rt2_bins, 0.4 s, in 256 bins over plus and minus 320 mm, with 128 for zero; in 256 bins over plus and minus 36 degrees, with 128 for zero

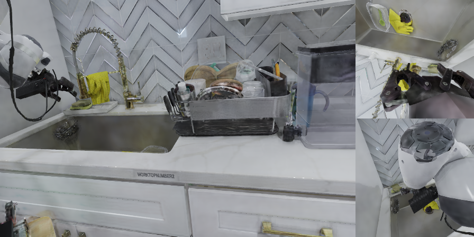R 589 -333 124, 31 -56 -77, 73 66 -19, 87. Camera -470 -184 298, 78 -53 -32, -59 -80 -11

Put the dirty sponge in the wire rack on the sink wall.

0 144 151 132 139 107 142 0
